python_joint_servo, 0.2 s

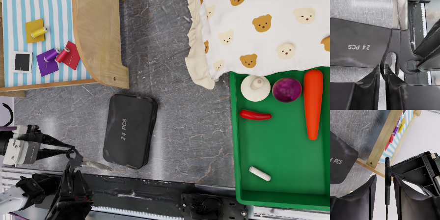R joints 89 73 54 -20 35 -74, 125 33 236, 57 65 -50, 23 46 86, 29. L joints -34 85 80 -61 48 42, 195 42 232, -19 -77 -60, -97 5 24, 7. Camera 301 -349 675, -1 29 -96, 1 -96 -29
right.servo_j([1.559, 1.265, 0.949, -0.343, 0.609, -1.298])
right.gripper.move(0.029)
left.servo_j([-0.595, 1.485, 1.393, -1.058, 0.835, 0.728])
left.gripper.move(0.007)

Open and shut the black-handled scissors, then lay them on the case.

right.servo_j([1.525, 1.278, 0.942, -0.298, 0.565, -1.322])
left.gripper.move(0.000)
